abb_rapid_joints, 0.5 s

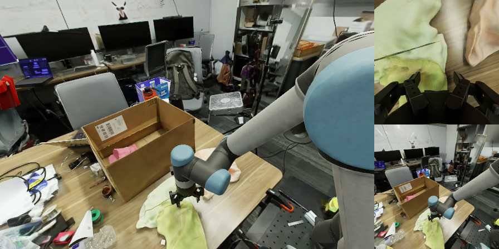R joints -182 -65 121 -146 -90 39, 500 116 59, -1 0 -100, -66 -75 0, 70. Camera 258 402 738, 48 -65 -59, -83 -55 -7
MoveAbsJ [-182.1,-65.0,121.3,-146.0,-90.2,39.3], vmax, fine, tool0;
g_MoveTo 70.3;

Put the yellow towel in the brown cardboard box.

MoveAbsJ [-182.2,-62.5,122.0,-149.4,-90.2,39.2], vmax, fine, tool0;
g_MoveTo 17.7;
